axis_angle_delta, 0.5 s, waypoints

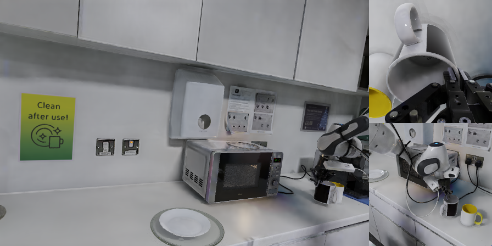R 536 -261 105, 23 -11 -97, 50 87 2, 7. Camera -121 975 474, 86 -50 -10, -49 -87 11

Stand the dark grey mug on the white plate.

position: 0.3 -0.3 2.3; rotation: -0.91 0.29 -0.30 1.1; gripper: 0.0
